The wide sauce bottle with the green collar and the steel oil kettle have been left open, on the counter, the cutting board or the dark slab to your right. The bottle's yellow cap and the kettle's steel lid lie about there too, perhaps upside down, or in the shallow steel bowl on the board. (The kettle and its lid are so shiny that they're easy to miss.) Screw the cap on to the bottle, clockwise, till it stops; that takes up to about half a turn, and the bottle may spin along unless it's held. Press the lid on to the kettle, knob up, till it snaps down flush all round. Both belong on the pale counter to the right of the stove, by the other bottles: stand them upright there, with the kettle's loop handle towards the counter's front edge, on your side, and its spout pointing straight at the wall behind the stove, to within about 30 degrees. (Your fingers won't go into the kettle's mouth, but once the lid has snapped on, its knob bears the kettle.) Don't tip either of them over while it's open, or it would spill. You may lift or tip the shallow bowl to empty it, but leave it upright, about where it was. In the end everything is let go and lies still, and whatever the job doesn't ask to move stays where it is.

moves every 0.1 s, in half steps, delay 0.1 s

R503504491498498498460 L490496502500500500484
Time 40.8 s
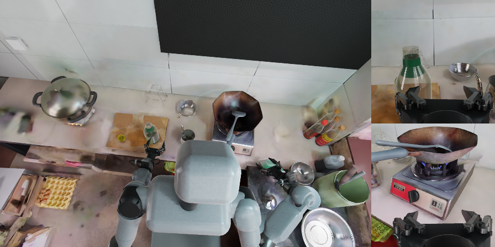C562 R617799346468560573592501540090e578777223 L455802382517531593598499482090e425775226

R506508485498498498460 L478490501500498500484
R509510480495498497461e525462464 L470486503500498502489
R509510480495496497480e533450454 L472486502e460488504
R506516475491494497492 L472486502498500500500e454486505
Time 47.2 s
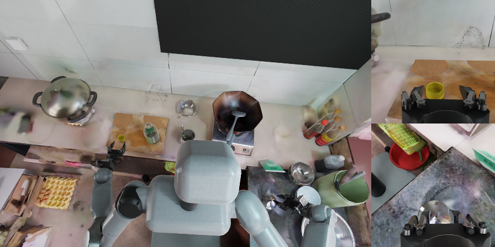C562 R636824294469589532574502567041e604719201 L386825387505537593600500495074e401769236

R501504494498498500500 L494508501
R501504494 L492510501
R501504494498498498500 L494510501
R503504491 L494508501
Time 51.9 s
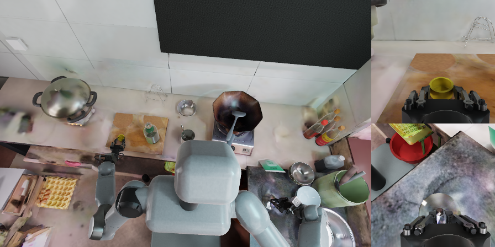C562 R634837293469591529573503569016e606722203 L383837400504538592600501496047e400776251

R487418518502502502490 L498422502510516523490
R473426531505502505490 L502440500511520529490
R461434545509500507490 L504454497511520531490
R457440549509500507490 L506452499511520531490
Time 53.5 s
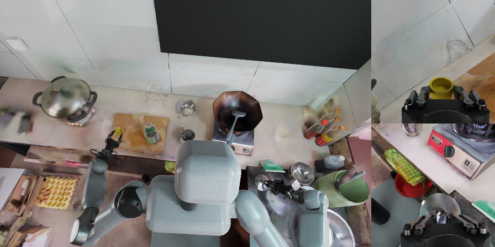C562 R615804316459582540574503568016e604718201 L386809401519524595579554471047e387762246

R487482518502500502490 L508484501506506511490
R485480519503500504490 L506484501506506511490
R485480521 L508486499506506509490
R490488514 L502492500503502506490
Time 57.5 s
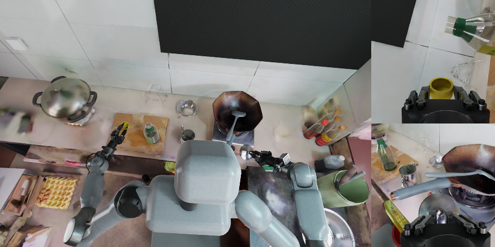C562 R591774351448565555574503567016e619719214 L402788401538505592520597486047e384757246

R487484518502500502490e512482512 L512494498506504509490
R483480523505500503490e514478514 L514494498506504509490
R484486517 L514492500506504509490
R483484519502498502490 L514492500508504509490
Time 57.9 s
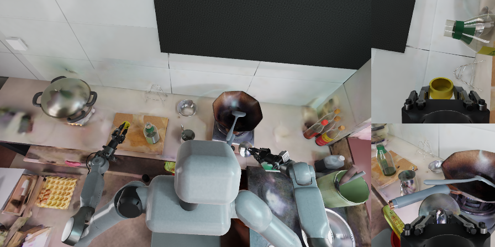C562 R589771355447563556575503567016e622717217 L405787401540504591513599490047e382756247

R483482521504498501490 L512490500508504509490
R490488514e510482511 L506494501505502505490e491490506
R490488512502500502490e510476511 L508492501505502505490e491488506
R486488514 L512494500506504509490
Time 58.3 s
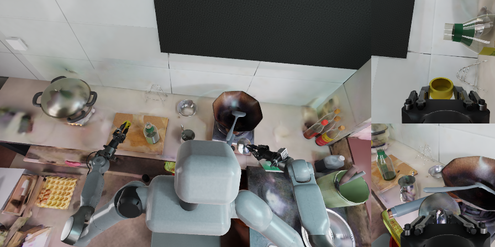C562 R587768358446562558574502567016e624716219 L406785402542501591508599495047e382756247

R482486517503498504490 L514494500508504509490
R481482519 L512492500508504509490
R485484521503500504490e513486518 L512492500508502509490
R483482523e515482518 L512492500509502509490
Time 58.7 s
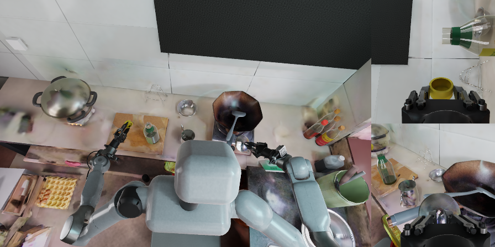C562 R583765362445559559574503567016e626714222 L409784401544500590500600500047e381755248

R489492510 L510494500505502505490
R487490510502498502490 L506496501505502505490
R486488516 L510492500507502507490
R483484521502500502490e513486518 L510492500508502509490
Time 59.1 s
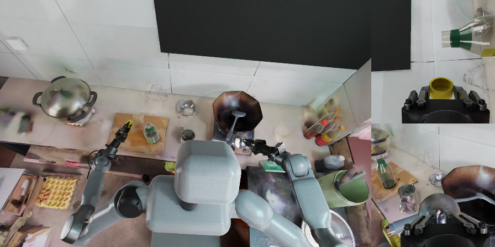C562 R582763365444558559574503567016e628712225 L411782401546498589496600504047e381756248

R481484521502500502490e513482520 L512494500508504509490
R480486517502498502490 L512492500509504509490
R480486517 L511494502509502509490
R488490512 L504498501505500505490
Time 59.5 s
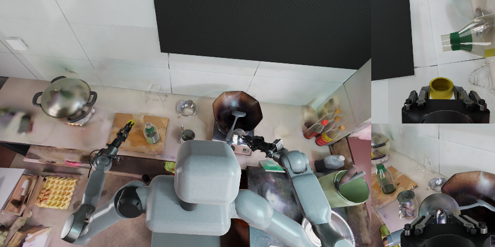C562 R578760369443557560574503567016e631711229 L414780401548495587489599512047e381756249

R486488514502500502490 L506498501505500503490
R482488517e509484517 L510494500507502507490
R479486518502500502490e511482520 L512494500508502509490e495496505
R479490518 L510492500508502509490
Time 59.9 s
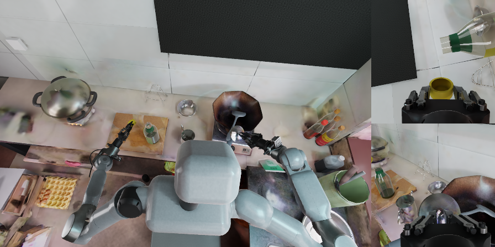C562 R575757373443555561575503566016e632710232 L416779402549494587484597516047e381757250

R479488518502498502490 L514494500509504509490
R477486520 L514494500509504509490
R486490512 L504498501505500505490
R484492513502500502490e506488515 L504498501505500505490
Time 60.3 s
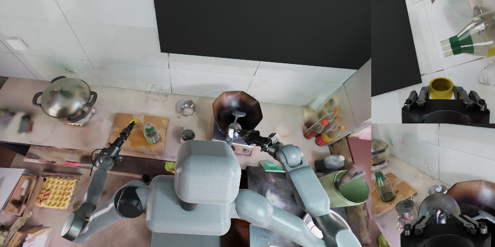C562 R572756376443554561574503567016e634709236 L418778401551492585479595522047e381756251

R480492517e509486519 L510496500507502507490
R474496514 L512494500509502507490
R474496516 L510496500509502509490
R474494516500500502490 L510496500508502509490
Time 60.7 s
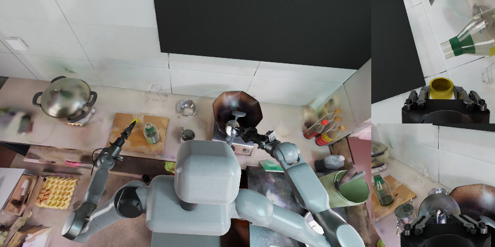C562 R569754379443553562575503566016e636708240 L421777401553490584474593527047e381757251

R473490519 L508496501508502509490
R481494509 L506496501505502505490
R479498509 L506498501507500503490
R478500512500502500490e508490525 L508498501509500507490
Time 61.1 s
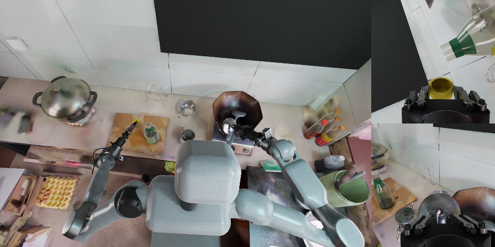C562 R565753382443553563575503566016e638708245 L423776401555488583470590532047e381757252

R469502511498500498490e509490533 L510498500509502509490
R467506509 L508496501509502509490
R467506511498500500490 L508498501508502509490
R469504511 L508498501507502507490
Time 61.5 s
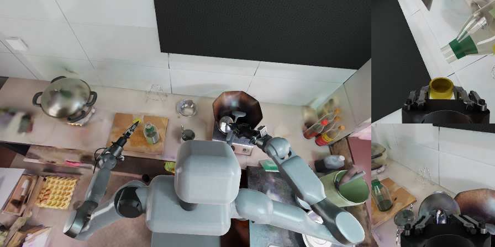C562 R561754385444553563576503565016e639708251 L425775401557486581465585539047e381758253

R469508509496500499490 L508496501509500507490
R469512507495500497490 L508498501509500509490
R464510506495500497490 L510498500509502509490
R466512503 L509498503509500507490
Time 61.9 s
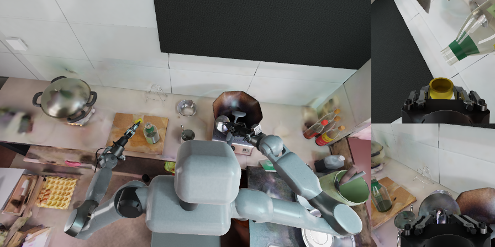C562 R555757387446557563578504563016e641709259 L428774401559484579460580546047e381759255

R466510505498498498490 L509500503509500507490
R468514505496500499490 L510500500509502509490
R478510500 L502500502507500505490
R477512498496498499490 L502500502507500503490
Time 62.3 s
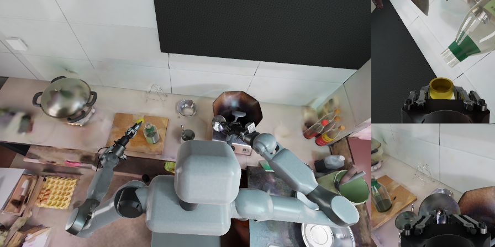C562 R551758389447558562578504563016e642710265 L430773401560482578457575551047e382760256

R480518499493500497490 L506500499509500505490
R471518498493500497490 L508500501509500507490
R471518498495500497490 L508500501509500509490
R469520497495500497490 L508500501509500509490
